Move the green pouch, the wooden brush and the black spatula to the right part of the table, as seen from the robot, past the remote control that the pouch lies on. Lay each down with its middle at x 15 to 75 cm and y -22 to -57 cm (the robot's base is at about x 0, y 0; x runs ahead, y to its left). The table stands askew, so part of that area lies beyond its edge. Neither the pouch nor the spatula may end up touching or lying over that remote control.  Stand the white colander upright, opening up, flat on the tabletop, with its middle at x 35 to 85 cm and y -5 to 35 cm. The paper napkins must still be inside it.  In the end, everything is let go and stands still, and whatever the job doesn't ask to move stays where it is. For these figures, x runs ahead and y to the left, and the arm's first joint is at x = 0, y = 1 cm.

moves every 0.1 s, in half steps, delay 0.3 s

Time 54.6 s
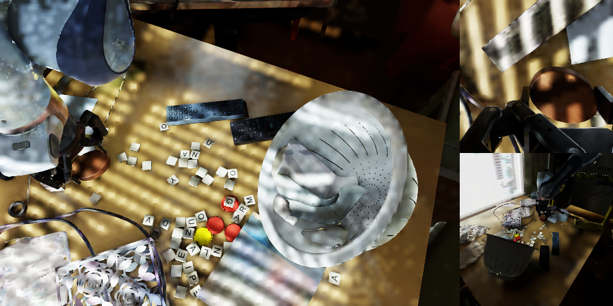C563 R431634310499600502552499585070e468502399

R500508485495494496490
R502508486495494496514
R501508488495494496514
R501508488495494496514
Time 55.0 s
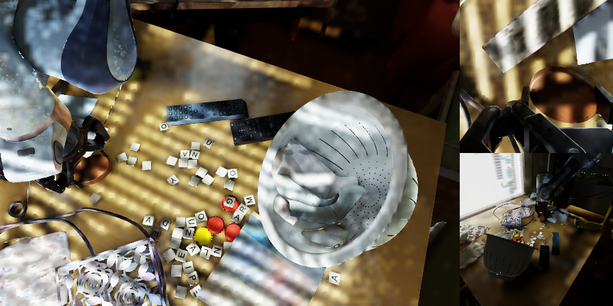C563 R431636309498600502552499586070e467504398

R501508488495494496508
R501504490495496496500
R500500492
R499498496
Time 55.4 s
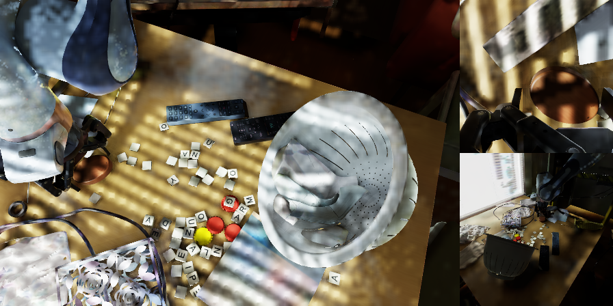C563 R431637309498600502551499586084e467504398

R503496497
R504498499
R504500499
R504500501
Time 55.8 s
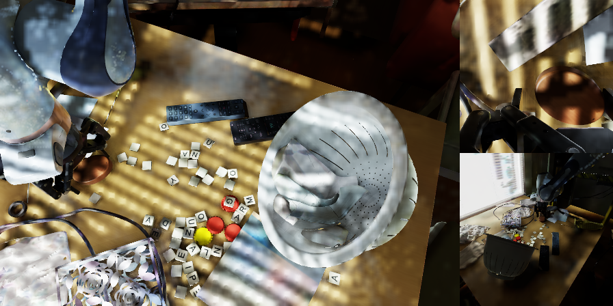C563 R431637307499600500549500587084e466505398

hold
hold
hold
hold
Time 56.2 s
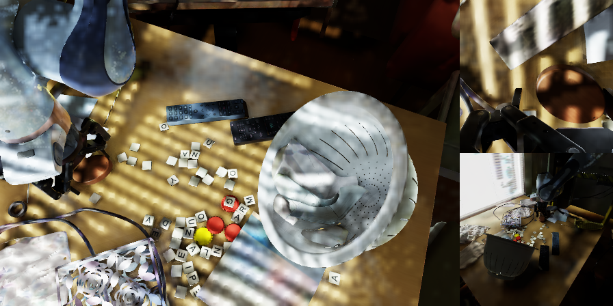C563 R431637307500600500549500587084e466505398

R501462502
R501424502
R505378504
R514344508502502499500
R544334514502512494500
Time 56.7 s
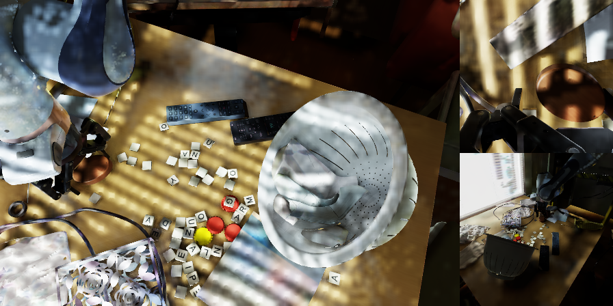C563 R431636307500600499550501587084e466504398

R573338523500520492500
R606362528501532488495
R628384534500540485495
R642400536500546485493
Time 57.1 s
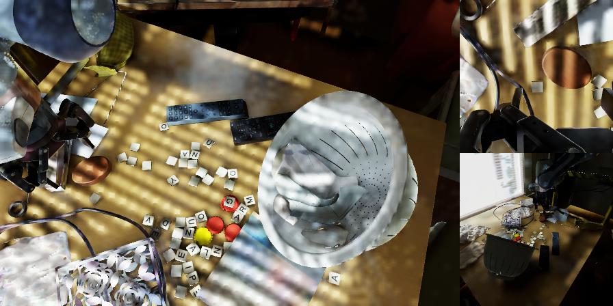C563 R431620304500600497550502586084e468497402

R644408536500548485500
R643410538500550485494
R639408539498552485500
R637406538498552485494
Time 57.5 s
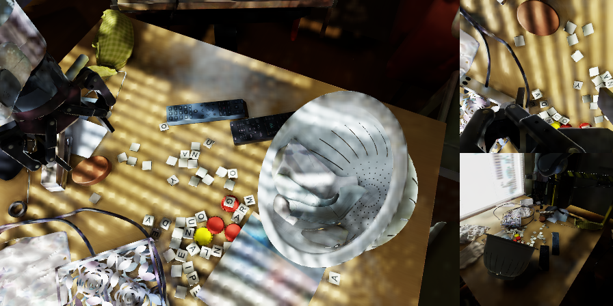C563 R450599303508599493565500576078e475485411

R633406535498552485500
R632408533496552486495
R633410531496552486500
R633416531496550486495
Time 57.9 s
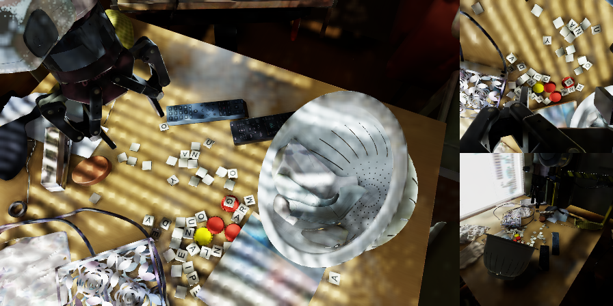C563 R472586303515598488580495559071e483477420

R635420530495548488500
R637430528497542489500
R640438527498538491500
R644452526498530493500
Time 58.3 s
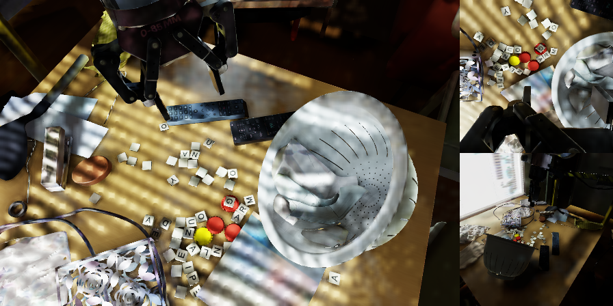C563 R490574304520596482590490543067e488471428

R645462522499526496500
R643476522501520498500
R642486519501514502500
R629520507501510504500
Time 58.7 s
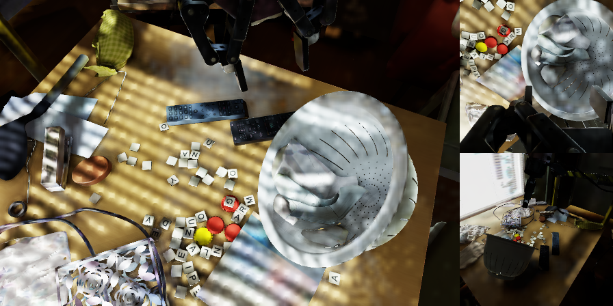C563 R516562305523594476595484526065e494468435

R618550494500508506500
R582576482501508504500
R551592473501506504500
R520568472501506504500
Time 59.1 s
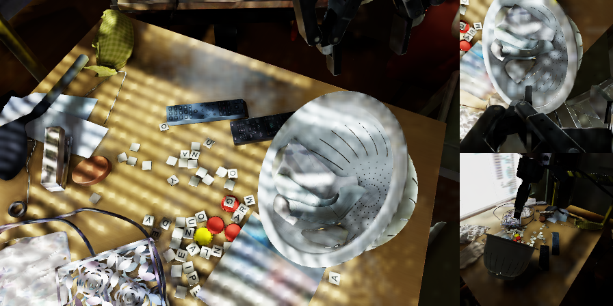C563 R537560307524594474596482522065e498467436

R502540478501506504500
R498512485501506504500
R497496489501506504500
R496494493501506504500
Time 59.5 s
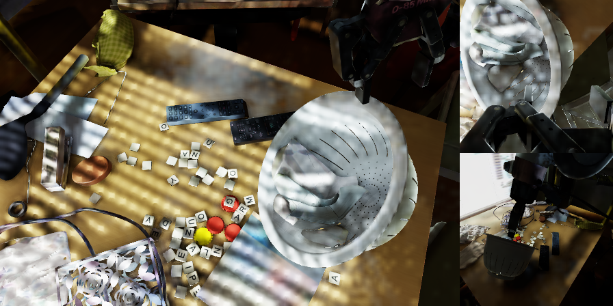C563 R549571306523594474596482522065e500470429

R495498496501504504500
R496502499501504504500
R498502501
hold
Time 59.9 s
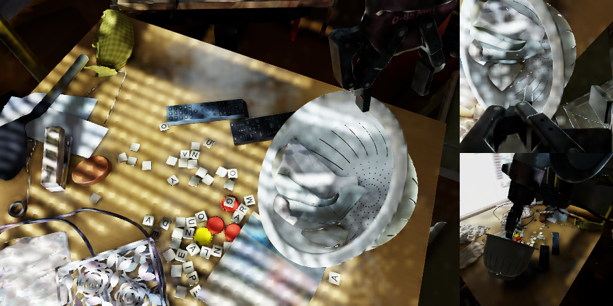C563 R549572304523594474596483521065e500471427

hold
hold
hold
hold
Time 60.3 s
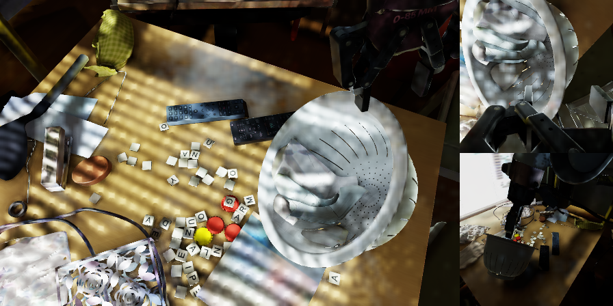C563 R549573304521594473597484519065e500471427

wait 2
R507522498
R511544497501498496500
R516558494
R518564488497498495500
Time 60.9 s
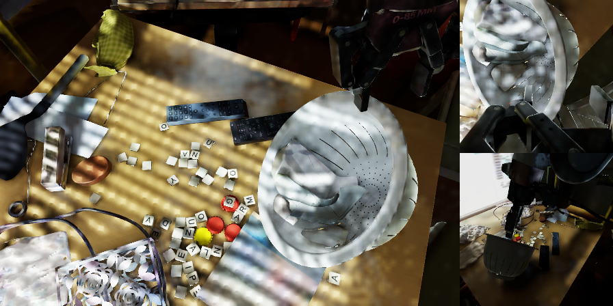C563 R549573304520594474597484519065e500472427

R519558485497498495500
R517550484495498495500
R513534485495498496500
R511524484495498496500
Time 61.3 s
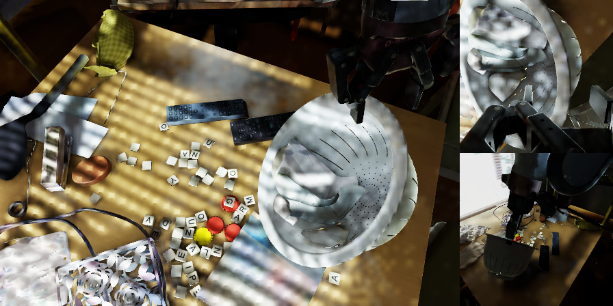C563 R550581304521595476597483519065e501474423

R508510488494498498460
R505502489494498498460
R503498490494498498460
R502496492496498499460
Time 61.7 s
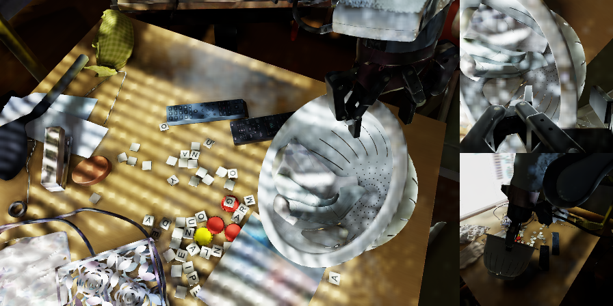C563 R552587303522595476597482519065e501476419

R500498494496498499460
R500498494496498499469
R500500494496498499478
R499502498498498499484
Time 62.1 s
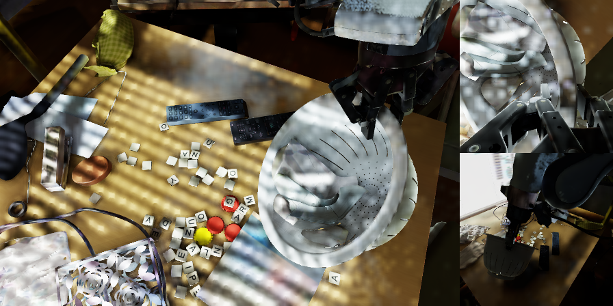C563 R552587302522594476597482519027e502476419

R499502498498498499484
R498502499498498499484
hold
hold
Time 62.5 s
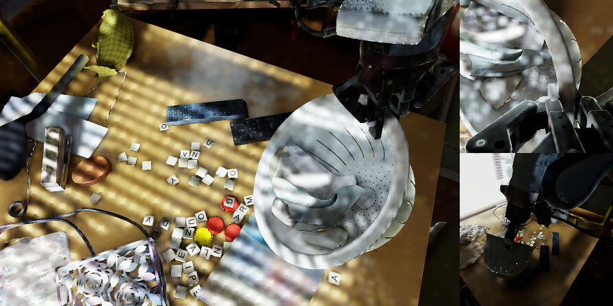C563 R553587302522594475596482519017e502477419

hold
hold
R497488503
R497476503
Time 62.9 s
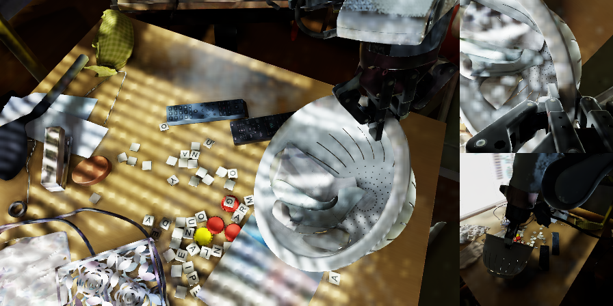C563 R553587301523594474596483520017e502477418

R499468504
R499458504
R501458504
R502460507
R502466507
R504472509
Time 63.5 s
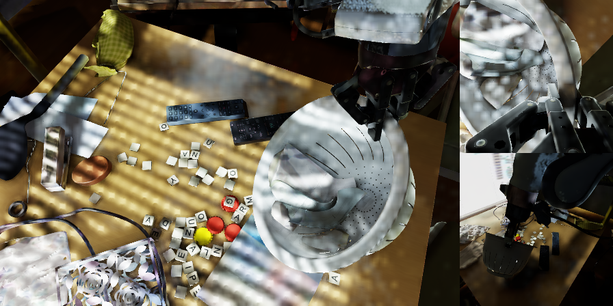C563 R552586301523594474596483520017e501476419

R504474509
R504474509
R504476507
R503482505
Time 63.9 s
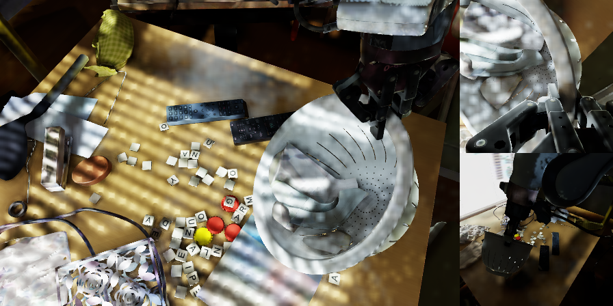C563 R552584301523594473596483521017e501476419

R503490503
hold
R502504501
R501506498
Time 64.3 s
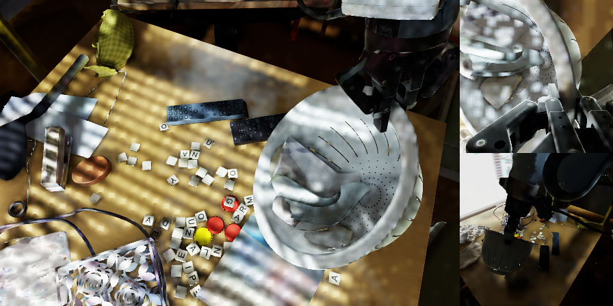C563 R552581302523594474596482520017e501475421

R501506498
R501506498
R501506498
R501506498
R501504498
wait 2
